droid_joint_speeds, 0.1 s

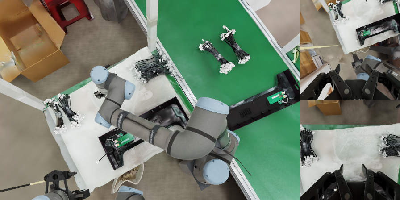R joints -56 -116 -86 -68 90 34, 614 -12 148, 0 0 -100, 0 -100 0, 65. L joints -50 -53 -102 -115 90 60, 241 296 419, 0 0 -100, -34 -94 0, 87. Camera 216 -30 1421, 20 -11 -97, -49 -87 0

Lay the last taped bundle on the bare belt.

[0.26, -0.45, 0.74, -0.29, 0.00, 0.26, 0.26, 0.00, 0.00, 0.00, 0.00, 0.00, 0.00, 0.00]
